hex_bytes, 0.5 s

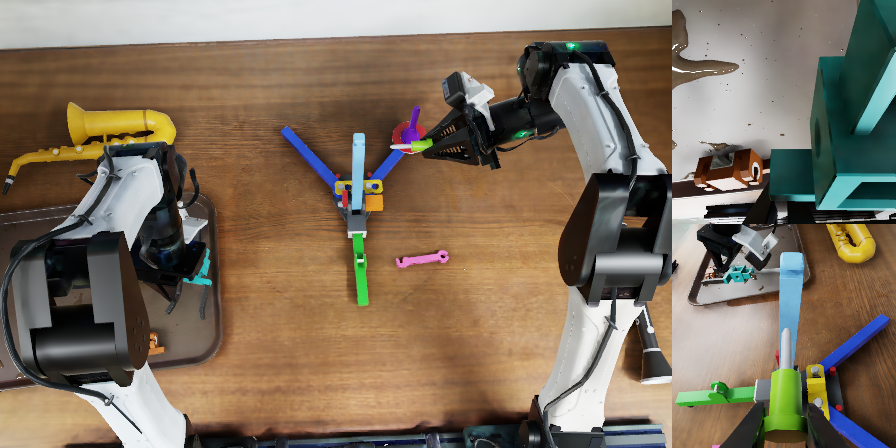R 135 703 391, -91 40 -10, -3 16 99, 20. L -247 826 204, -6 89 -44, 99 -1 -16, 6. Camera 890, 0 93 36, 100 0 0

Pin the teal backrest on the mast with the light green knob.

800800800800800800EC68878996909B97F7BF0FFF
